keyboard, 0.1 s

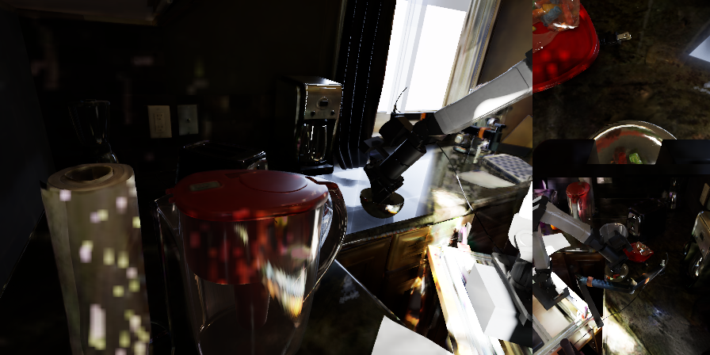R 337 353 742, -38 84 39, 70 -1 72, 16. Camera 398, 1 36 93, 100 -4 0

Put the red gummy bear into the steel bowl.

> d2 r12 s4 i1
